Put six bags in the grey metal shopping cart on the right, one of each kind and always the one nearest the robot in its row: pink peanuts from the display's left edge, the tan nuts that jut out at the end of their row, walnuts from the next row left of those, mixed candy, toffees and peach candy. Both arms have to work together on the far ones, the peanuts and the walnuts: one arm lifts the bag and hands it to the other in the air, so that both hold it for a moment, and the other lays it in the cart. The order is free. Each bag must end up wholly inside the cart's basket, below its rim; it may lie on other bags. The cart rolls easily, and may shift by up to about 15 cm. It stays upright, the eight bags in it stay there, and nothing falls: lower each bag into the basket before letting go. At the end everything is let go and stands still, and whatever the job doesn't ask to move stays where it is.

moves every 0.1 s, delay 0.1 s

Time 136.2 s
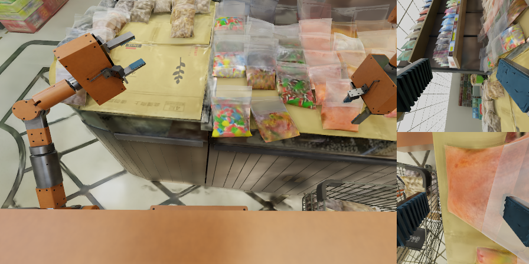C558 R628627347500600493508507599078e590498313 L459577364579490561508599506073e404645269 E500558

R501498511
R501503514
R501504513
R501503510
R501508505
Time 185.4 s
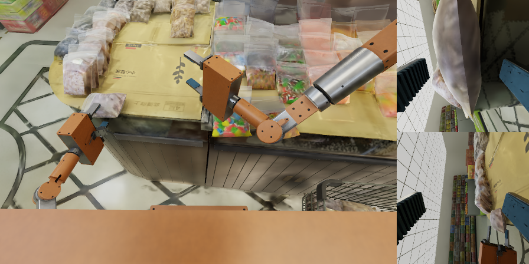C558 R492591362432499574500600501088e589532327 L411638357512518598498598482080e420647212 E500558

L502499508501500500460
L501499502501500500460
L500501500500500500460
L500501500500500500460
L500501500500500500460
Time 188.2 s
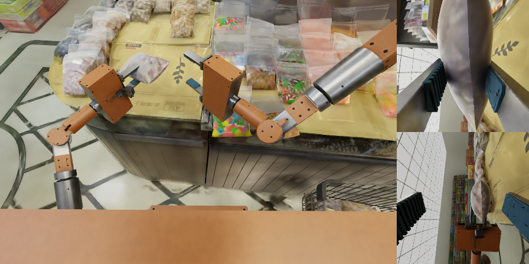C558 R492591362432499574500600501088e589532327 L454603374561497579506600499036e420649251 E500558

L542474497506518499490e484493534
L525484497504511499490e490495521
L508495499502504500490e497498508
hold
hold
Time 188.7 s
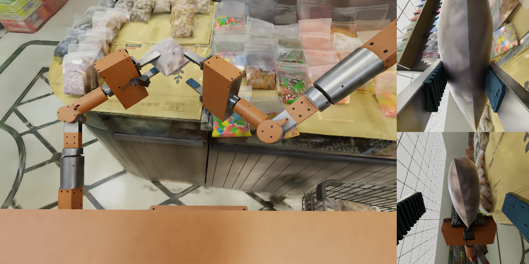C558 R492591362432499574500600501088e589532327 L471593373579490561508599506036e414646264 E500558

hold
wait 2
R496500504
R492500509
R490500510
R490501510
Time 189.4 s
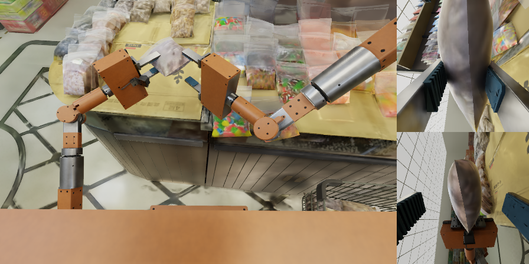C558 R490591365432499574501600501088e588532327 L470593373579490561508599506035e414646264 E500558

R490501510
R491500510
R491500510
R494501507
R494501506
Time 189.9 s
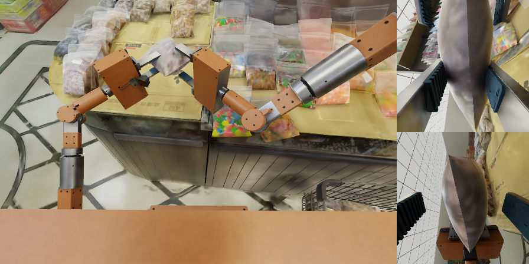C558 R485591370432499574501600501088e585532327 L470593373579490561508599506035e414646264 E500558

R492500508
R492500508
R493500508
R493501507
R494501506
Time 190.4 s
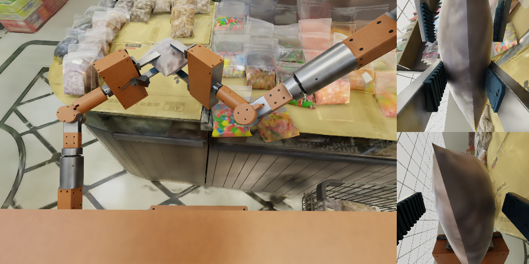C558 R482592374432499574501600501088e583533327 L470593373579490561508599506035e414646264 E500558

R495500505
R496500505
R496500505
R496500504
R496501504
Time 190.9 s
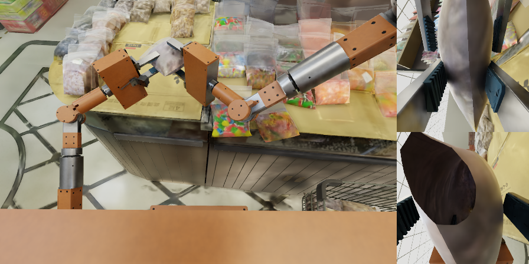C558 R479592377432499574501600501088e582534327 L470593373578490562508599507035e414647264 E500558

R497501503
R497500503
R498500502
R499500501500500500460
R499500500500500500460
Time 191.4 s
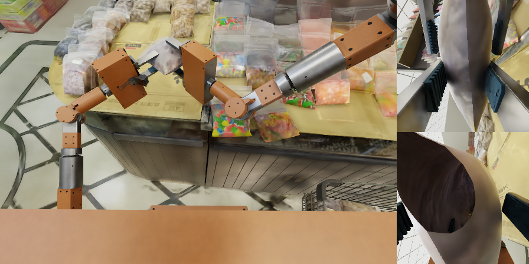C558 R478592379433500574501600501083e581534327 L469593374578490562508599507035e414647264 E500558

R500500500500500500460
R500500500500500500460
R499500499500500500460
R500500499500500499460
R500500500500500499460
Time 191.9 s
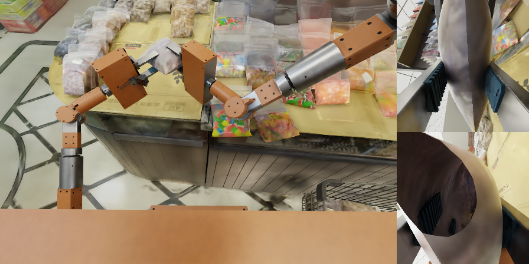C558 R478592379433500574500600500048e581534327 L469593374578490562509599505035e414646265 E500558

R499500500501500500460
R500501500500500500460
R500494500 L500493500
R500486500 L500486500
R500490500 L500490500
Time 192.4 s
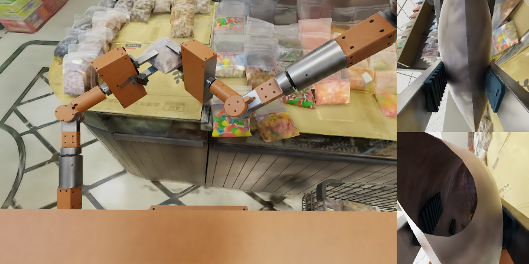C558 R478589379433500574500600500048e581533327 L469590374578490562509599506035e413646265 E500558

R500498500 L500498500
hold
hold
L501500500500500500538
L501500500500500500538
L500501500499500500532
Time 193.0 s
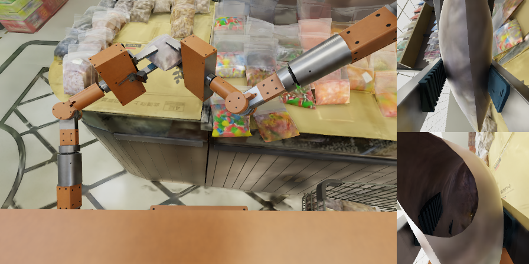C558 R478589379433500574501600501047e581531326 L469589374578489562508599507046e413646267 E500558

L500501500499500500520
L499500500500500500507
hold
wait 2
R505489495 L489489491
R509478490 L478478482
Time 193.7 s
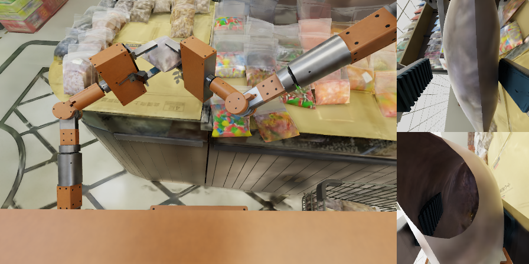C558 R478589378432501574501600500047e582530326 L470588372579490561508599506072e413646267 E500558

R508474488 L474474480
R510474490501499500490 L474475480
R506485494 L485486489
R502496499 L496497498
hold
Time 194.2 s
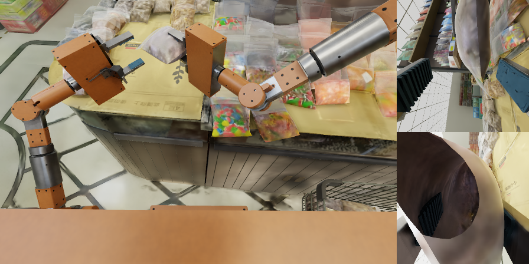C558 R482578373432500573501600501047e586520323 L458577364578489561508599507072e404645269 E500558

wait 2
R510504504499503500490e503500500
R540514515495510500490e512497499
R580526526492520499490e524494498
R618534528490528498490e533492496
R647537519488534497490e541490494
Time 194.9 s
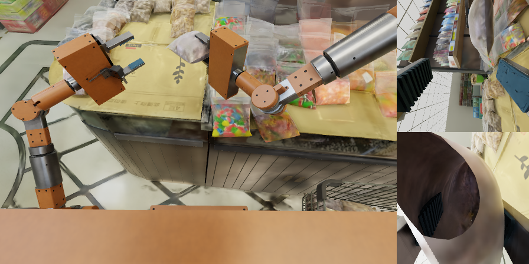C558 R507586380450507586500600492046e592519323 L458577364578489561508599507072e404645269 E500558

R670536504489540495490e545490491
R603518497495524497490e527495494
R601514483495523495490e526495493
R652514462494536492490e538492488
R659508444494538489490e542493485
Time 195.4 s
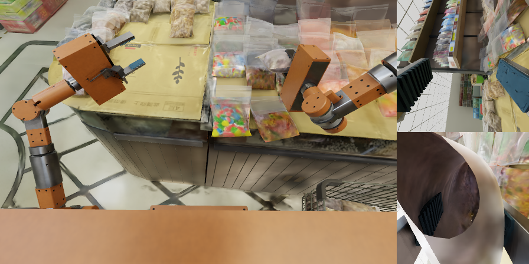C558 R580599377509523597498597477046e610514318 L459578364578489561508599507072e404645269 E500558

R629498439495532490490e536494485
R593494446496523491490e527495488
R552494467498513494490e516498493
R519497487500505498490e506500497
R503500498
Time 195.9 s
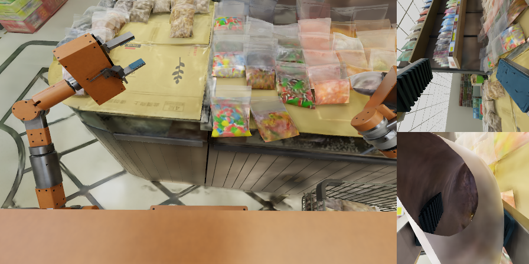C558 R633598352553524581501596471046e626512312 L459578364578489561508599507072e404645269 E500558

hold
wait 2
R510501496498502499490e504498497
R537505483494507496490e516494489
R569508463488513492490e530491480
R593512438483520491490e543489469
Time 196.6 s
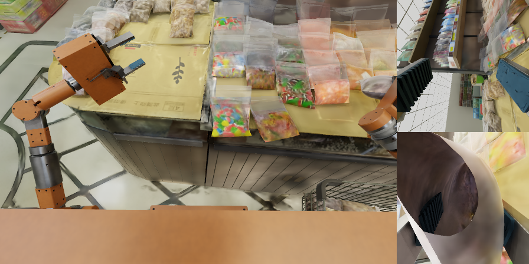C558 R643600347560527575503593465046e630510308 L459578364578489561508599507072e404645269 E500558

R603515413479524492490e550490460
R602521389476527495490e554491451
R587524372475528499490e552496447
R565528362475528504490e548499444
R540528366478526507490e542504447
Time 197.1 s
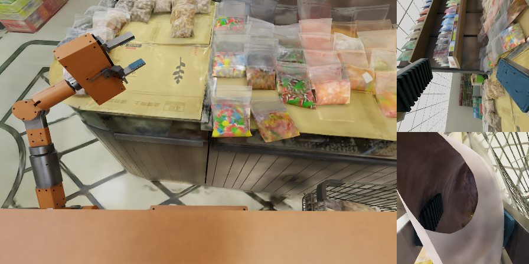C558 R695612283587546517480566428046e657506283 L459578364578489561508599507072e404645269 E500558

R518525385482522508490e533508454
R504521411487517508490e524508464
R499513448492510505490e514506479
R500504481497503501490e505503492
R500501497
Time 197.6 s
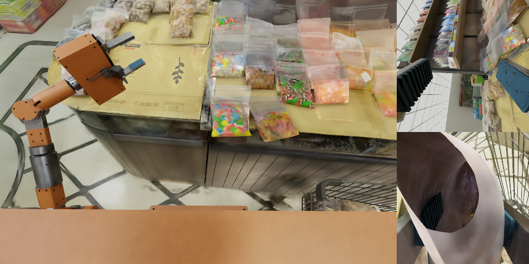C558 R699621243582555484454546424046e669509266 L459578364578489561508599507072e404645269 E500558

hold
hold
hold
hold
R499505501501501501490e500501502
R499518506503503503490e501508507
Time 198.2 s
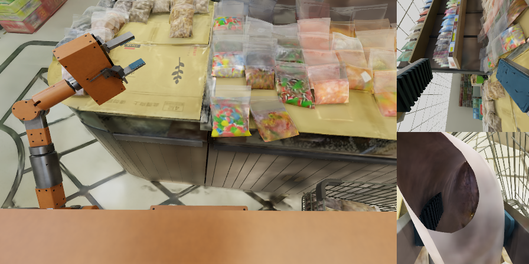C558 R699622243582556484454547425046e669510267 L459578364578489561508599507072e404645269 E500558

R498534512506507506490e503516512
R496549518509510508490e504524516
R494562521511513509490e505534519
R492573521512516511490e506541519
R491578521513518512490e506544516
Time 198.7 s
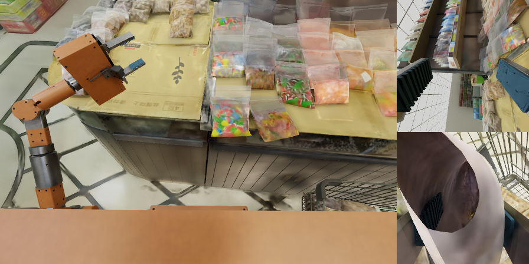C558 R697646253570569481435550443046e671522274 L459578364578489561508599507072e404645269 E500558

R492580520515520511490e506547512
R495578517516522510490e506549508
R500574514516523509490e506547502
R506566512515522507490e505545498
R511558509514520506490e505540495
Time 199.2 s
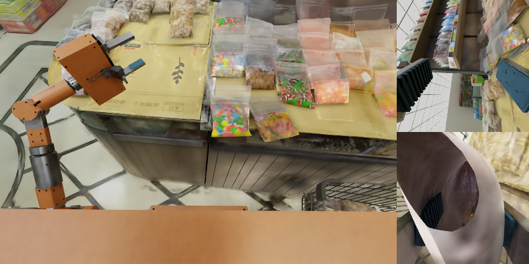C558 R694688265546587483411545490046e674545278 L459578364578489561508599507072e404645269 E500558

R514547505512518504490e504534492
R515535501510515503490e503528492
R514525500508511502490e502520493
R509514500504506500490e501512495
R503505498e501505498
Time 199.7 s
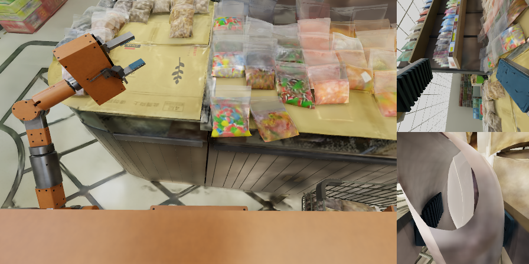C558 R700708268536593490410538523046e676560275 L459578364578489561508599507072e404645269 E500558

hold
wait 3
R500502500
R500504500
R500505500
R500505500
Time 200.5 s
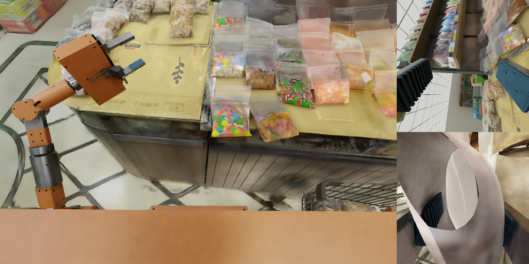C558 R701709268536593490411538525046e676562275 L459578364578489561508599507072e404645269 E500558

R500505501
R500505500
R500505500
R500505500
R500505500
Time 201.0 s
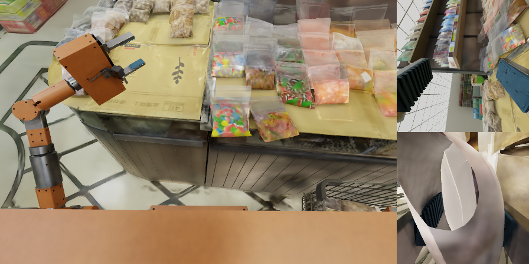C558 R701712268536593490411538525046e675564276 L459578364578489561508599507072e404645269 E500558

R500504500
R500504500
R500505500
R500505500
R500500500
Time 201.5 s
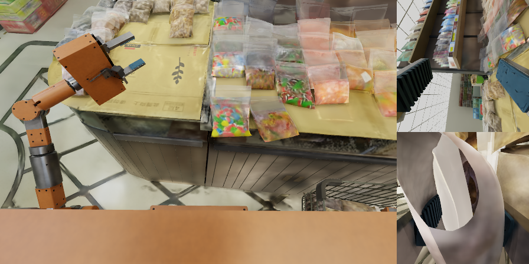C558 R702714268537592490411538525046e675567277 L459578364578489561508599507072e404645269 E500558

R500500500
hold
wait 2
R500500500500500500521
R500500500500500500521
R500500500500500500517
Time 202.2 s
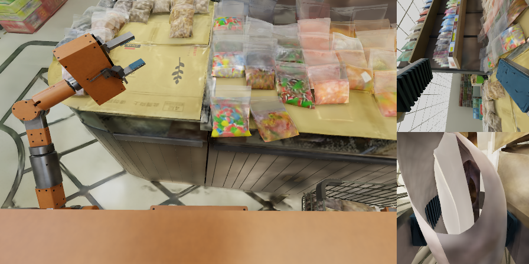C558 R702714268537592490411538525055e674567277 L459578364578489561508599507072e404645269 E500558

R500500500500500500505
hold
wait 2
R494479502
R489458503
R486452506
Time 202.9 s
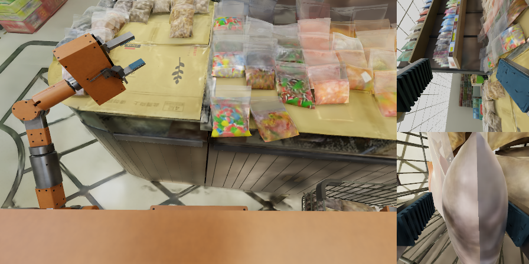C558 R699709268536592489411538525066e676562275 L459578364578489561508599507072e404645269 E500558

R486451508
R492459505
R497467504
R500468503
R499469503
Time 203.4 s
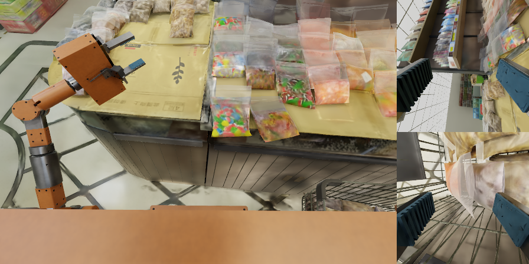C558 R696686269537592489411538524066e681542262 L459578364578489561508599507072e404645269 E500558

R499483503
R500496505
hold
hold
hold
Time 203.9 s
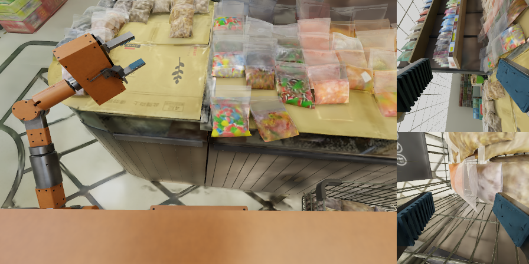C558 R695680269537592490411538525066e683537253 L459578364578489561508599507072e404645269 E500558

R499500499e501500496
R496499496503500501500e503499488
R491498493506501502500e505498477
R484498489508502503500e506500465
R474500490511502505500e507503455
R462502493513502507500e506509449
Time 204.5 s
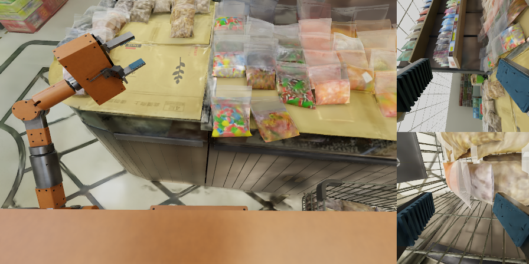C558 R690679267534594499410532530066e684537243 L459578364578489561508599507072e404645269 E500558

R449503499516502510500e504516444
R437502507519502512500e501523443
R423499517521502515500e498532442
R413493526523501517500e494540448
R408484532524501518500e491546453
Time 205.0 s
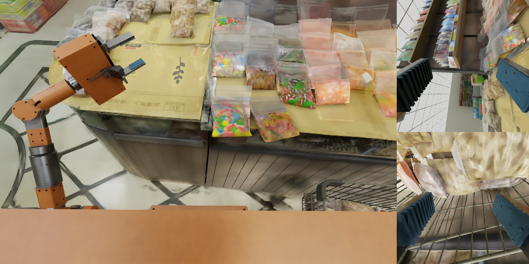C558 R657679271513594531407501538066e684549216 L459578364578489561508599507072e404645269 E500558

R404474537524500519500e488551460
R408465539524499519500e486552469
R413456539524499519500e485551477
R425453533521499517500e485546484
R441457526517499515500e486539490
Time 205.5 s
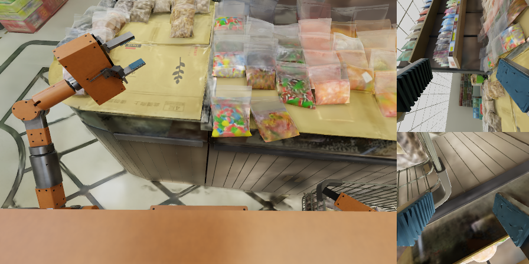C558 R609662291483571569415454526066e678573198 L459578364578489561508599507072e404645269 E500558

R457465518512499511500e489529494
R476479510507500506500e493518498
R492492504503500502500e497508499
R499498501
hold
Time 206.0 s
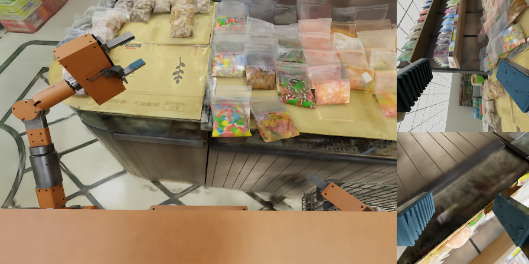C558 R593649297473556579422439516066e674584195 L459578364578489561508599507072e404645269 E500558

hold
hold
R500501502500501501500e497505498
R499504505501504503500e492514494
R497507509503507505500e485526490
R493510512504510508500e477536486
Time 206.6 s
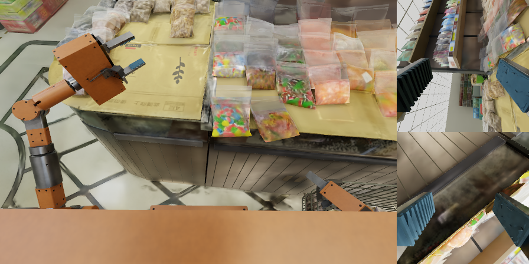C558 R593650299475554580425437519066e671589193 L459578364578489561508599507072e404645269 E500558

R489512515505512511500e468545484
R482513517506513513500e459551484
R474513517506513514500e451555487
R465511519506512516500e443555490
R456507521507512517500e434555494
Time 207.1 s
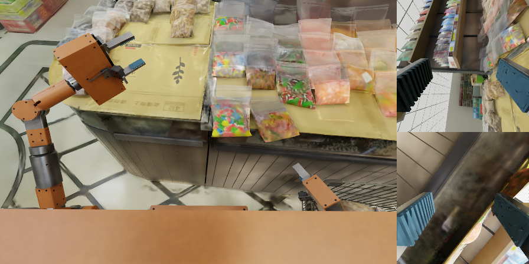C558 R584656308484540590445420526066e650613187 L459578364578489561508599507072e404645269 E500558

R448502521507511517500e429551499
R440495522507509518500e426545504
R438487521508507518500e427537507
R435480521508505517500e429530510
R438475519507503515500e433522512
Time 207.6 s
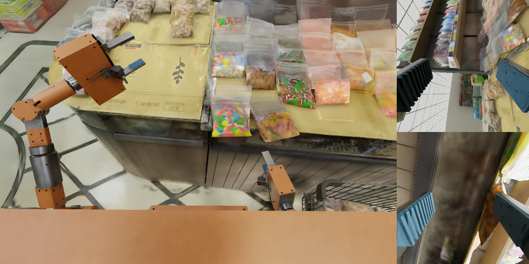C558 R555654319490522597478405519066e614636188 L459578364578489561508599507072e404645269 E500558

R445471516507503514500e441515512
R454473512506502511500e452510511
R466478509504501508500e466506508
R480486505502501505500e479503505
R493495502e492501502
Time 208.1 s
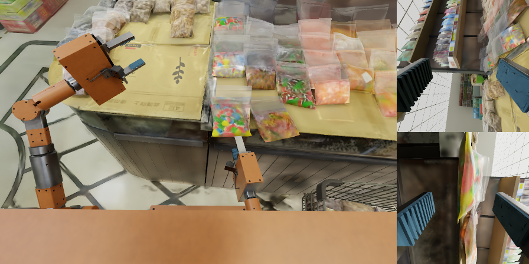C558 R531641326491509599498400509066e589643193 L459578364578489561508599507072e404645269 E500558

hold
hold
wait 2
R499500506
R499500512
R499499514
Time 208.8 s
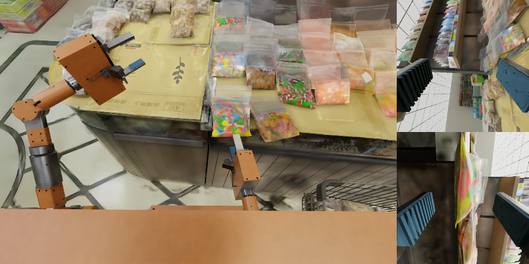C558 R530641328491509599499400509066e587644195 L459578364578489561508599507072e404645269 E500558

R499500514
R499500514
R499499513
R499499513
R500500514
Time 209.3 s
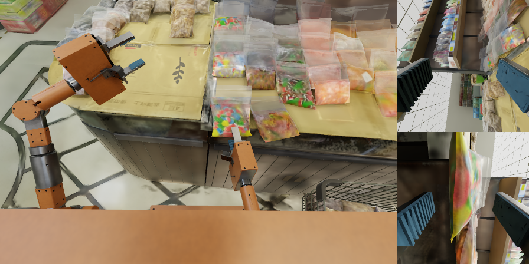C558 R529640335491509599498400509066e585647202 L459578364578489561508599507072e404645269 E500558

R500500514501500500500
R499499514
R499500514
R499499513
R499499507500500500460
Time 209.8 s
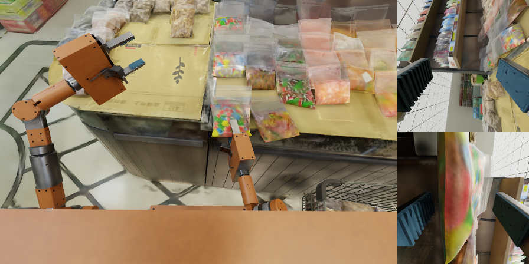C558 R529640343491508599498400508066e585649209 L459578364578489561508599507072e404645269 E500558

R500500502500500500460
R501501500500500500460
R500500500500500500460
R500500500500500500468
R500501500500500500478
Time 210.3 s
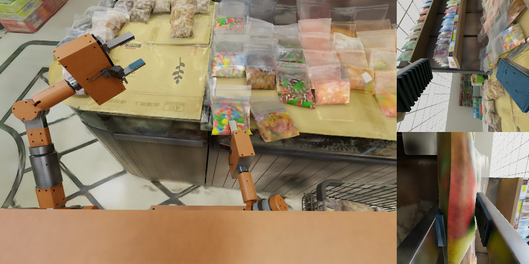C558 R528639344490507599499400507022e584649211 L459578364578489561508599507072e404645269 E500558

R500502500500500500480
R500502500500500500480
R500502500500500500480
R501489500
R500477500
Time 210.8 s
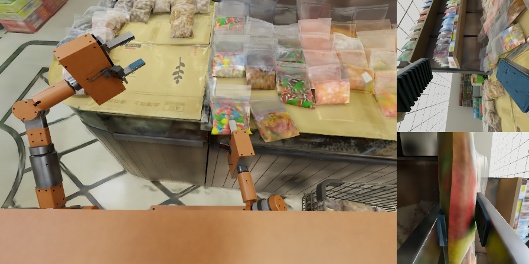C558 R528638344491508599499400508021e584649213 L459578364578489561508599507072e404645269 E500558

R501462507
R502452514
R501469510
R500489503
hold
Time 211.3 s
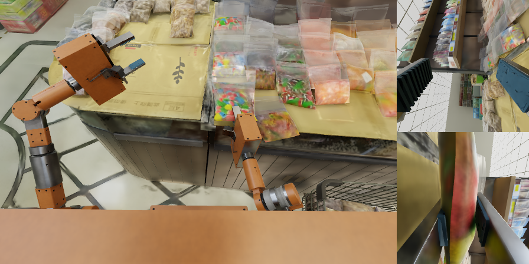C558 R529624348491508599498400508021e584651221 L459578364578489561508599507072e404645269 E500558

hold
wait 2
R510487502501502501490e499500503
R537454503505509504490e492500506
R568421499510518508490e485500509
R589407486512523511490e480499511
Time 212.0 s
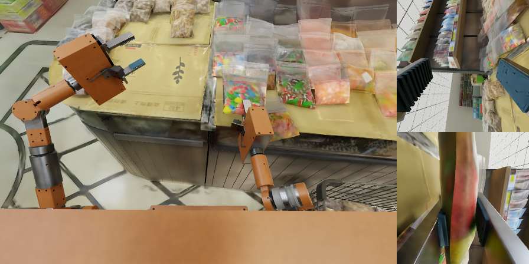C558 R541611348501503600503400503021e581651222 L459578364578489561508599507072e404645269 E500558

R592417473511522512490e480498511
R580437467509519511490e484498509
R552462474506512507490e489499506
R518487490503504503490e497500501
R504498498
